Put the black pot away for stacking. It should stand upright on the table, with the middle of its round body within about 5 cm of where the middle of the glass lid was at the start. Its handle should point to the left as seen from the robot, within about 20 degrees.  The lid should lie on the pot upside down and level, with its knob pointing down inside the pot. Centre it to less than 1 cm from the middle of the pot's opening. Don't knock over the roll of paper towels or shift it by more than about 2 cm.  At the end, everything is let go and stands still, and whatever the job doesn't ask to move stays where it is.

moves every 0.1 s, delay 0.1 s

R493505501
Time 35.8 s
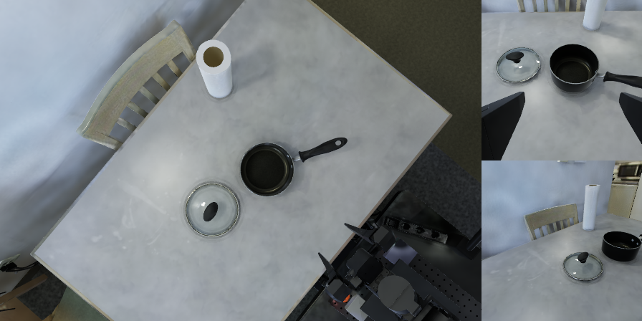C589 R551691213444566550567500574086

R486511502499498499500
R472521503499496499500
R463528504499495498500
R454533505498495498500
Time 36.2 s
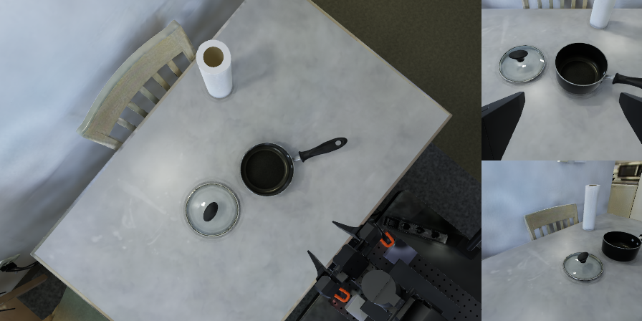C589 R543697213443568547564500577086

R452536506498495498500
R450536507498494498500
R450536506499494498500
R450535506499494498500
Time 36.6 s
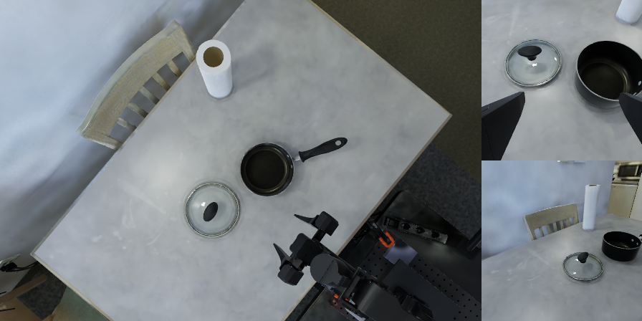C589 R524712215442571540558501582086

R450536506499494498500
R450536506498494497500
R449536505498494497500
R451533506499494498500
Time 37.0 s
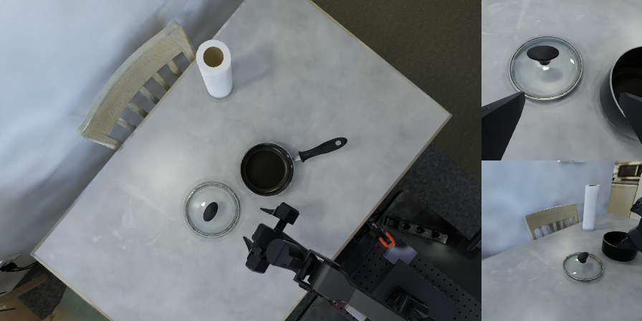C589 R504728216442574533551501586086

R453533505499494498500
R461527504499495498500
R467522504499496499500
R477516504500497499500
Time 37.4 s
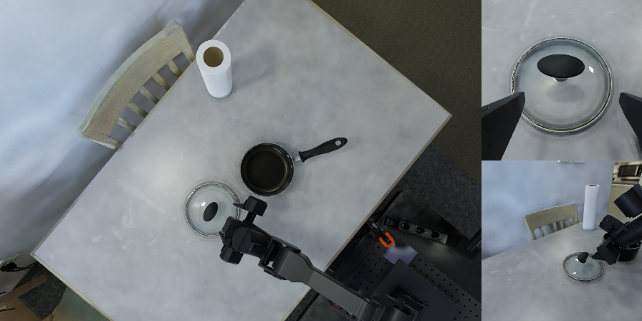C589 R487741218442577528544501590086

R483512503
R491505501
R497502500
hold
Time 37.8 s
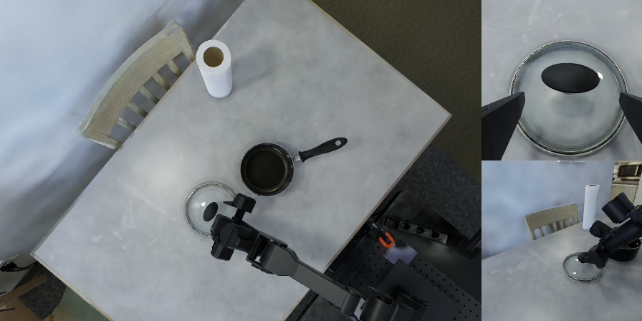C589 R481745218442577526542501591086

hold
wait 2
R500498502
hold
hold
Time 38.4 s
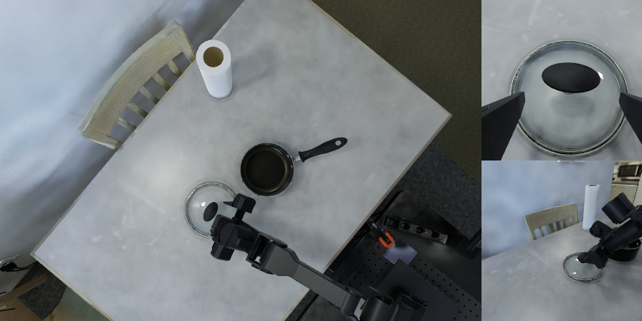C589 R481745218442577526542501591086

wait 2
R495506503500503500500
R489511506499506500500
R485516509499506500500
R483518509500505500500
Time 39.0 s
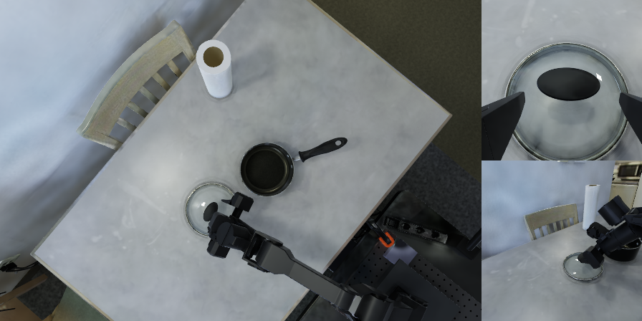C589 R478748220443577529546501589086

R487516509500503500492
R491513507500501500492
R495505503500500501460
R498502501500500500460
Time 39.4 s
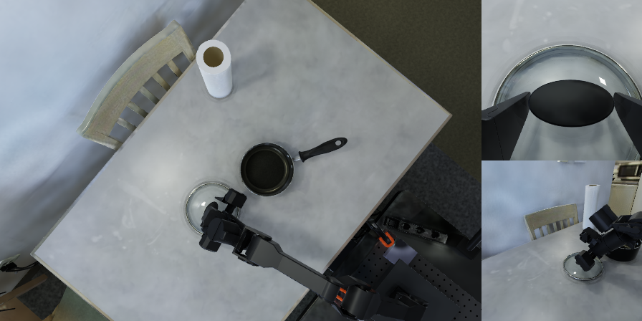C589 R474754223445577531550501587070

R500501500500500500460
R500499500500500500460
R500500500500500500460
R500500500500500500460
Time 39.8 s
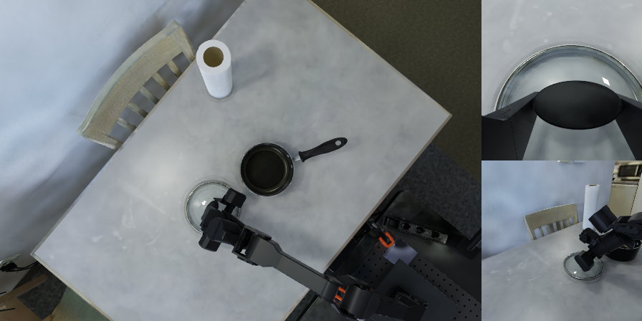C589 R474754223444577531549501587059

hold
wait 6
R502492501
R505484501
R508467503
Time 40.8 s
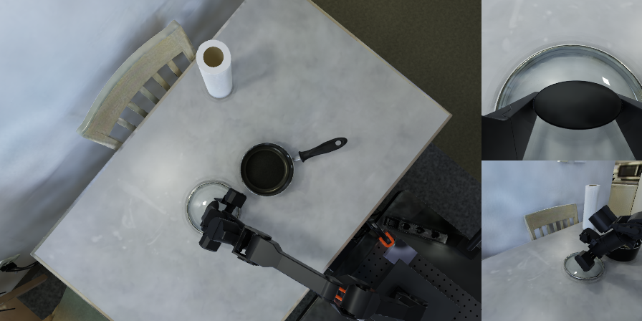C589 R474754222445578530550501587059

R510453504501501501490
R517447508501502501490
R523448511500503501490
R536462520500506501490
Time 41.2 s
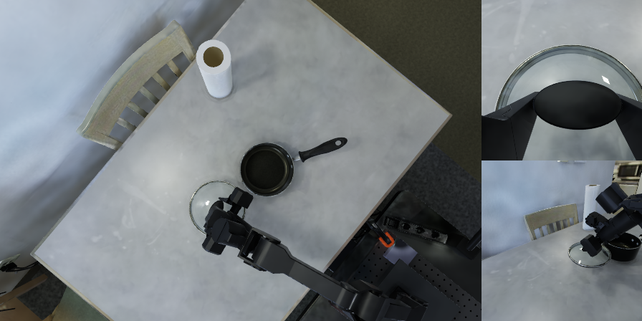C589 R480737225446578532551501586059

R545475527501508501490
R550491531501508500490
R551498533500508500490
R550500532500508501490
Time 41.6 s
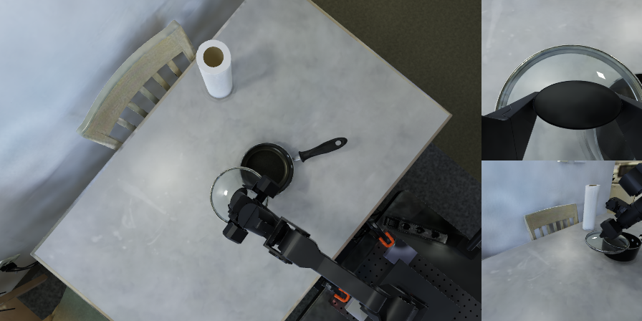C589 R497729236450578537560500580059

R548500530500509501490
R539499525501507501490
R532498521501506501490
R522498514501504501490
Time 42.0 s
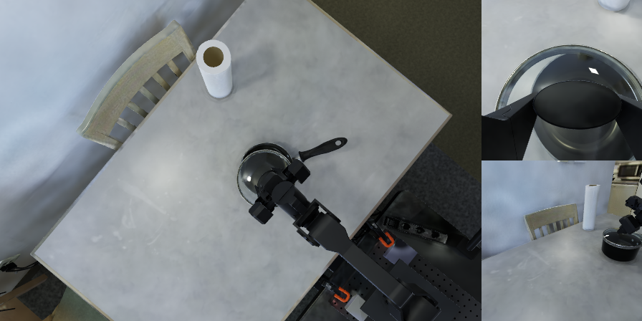C589 R516730248454578542569501573059

R516497511
R506497505
R501497501
R499496500
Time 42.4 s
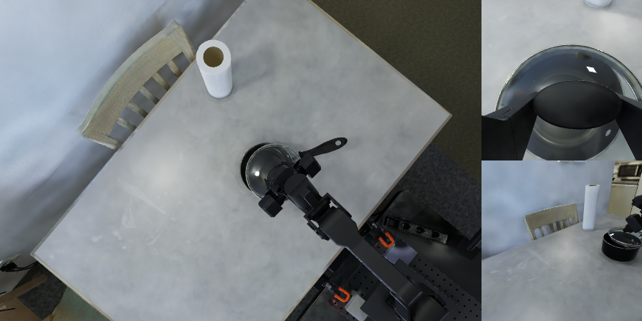C589 R521731251455578544570501571059

R499497501
R499497501
R499496501
R500497500
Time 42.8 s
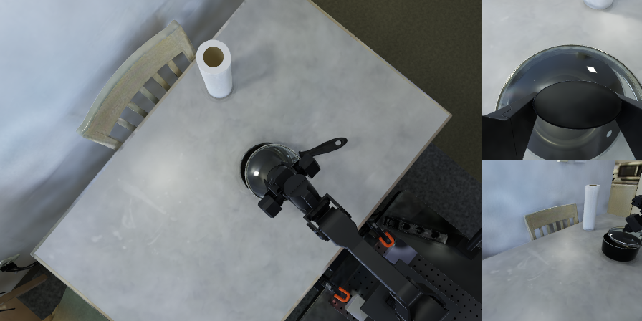C589 R521730251455578544570501571059

hold
hold
hold
R499506497
R498512494
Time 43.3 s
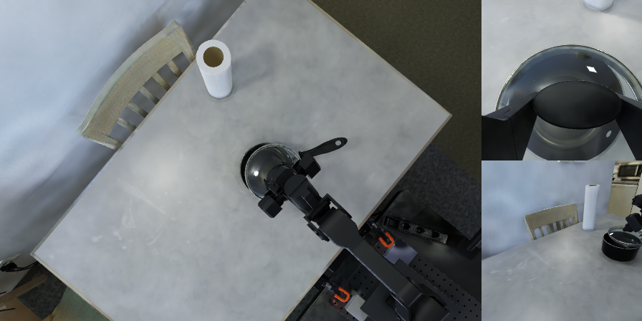C589 R521730251454577544570501571059

R499515495
R500513498
R501508500500501500524
R501503500500501500524
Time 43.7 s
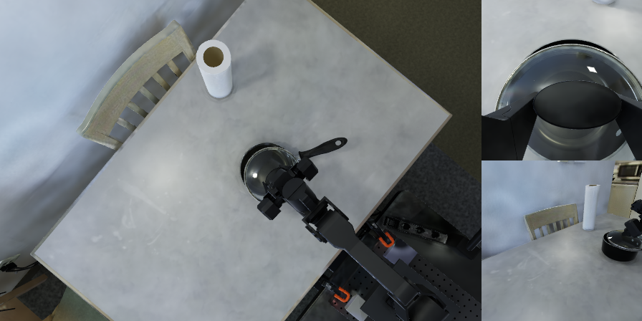C589 R520734249454577544570501572059

R501501500500500499523
R500503500
R500503499
R500503499
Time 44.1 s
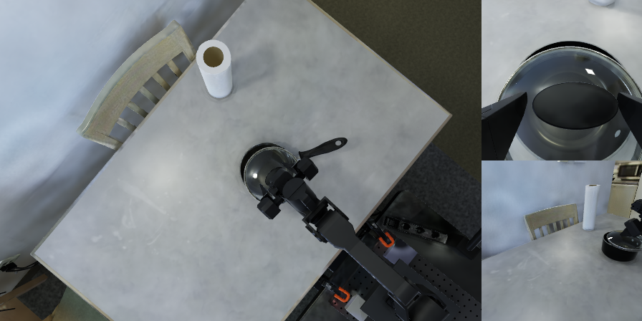C589 R520734249454577545570501571081

R501502500
hold
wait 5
R504493495
R509486492
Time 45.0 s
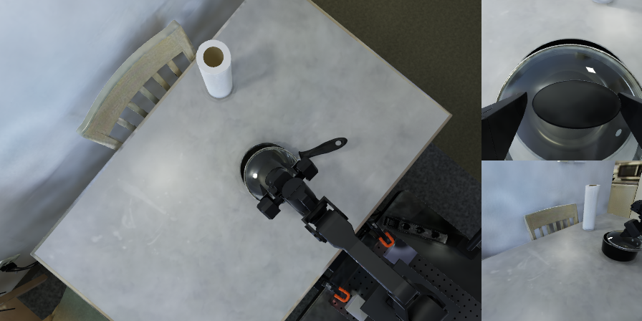C589 R520734249454577544570501571081

R515481486498505506500
R519480482497510511500
R519492481494518520490
R518502484492523527490
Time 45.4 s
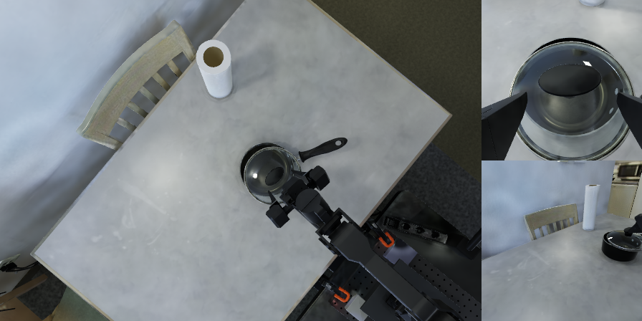C589 R526728244451574547576510564078

R517508485490524531489
R517507485490522532500
R518506484489521533488
R518506483488519535500
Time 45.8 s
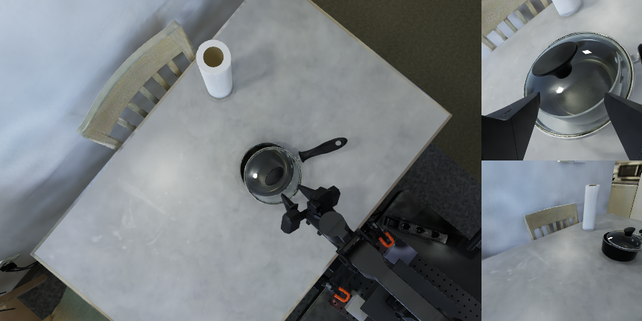C589 R533730237441558556580549533059

R517506484487517536488
R517507485486515535500
R512511489487512532493
R507515494488510530500
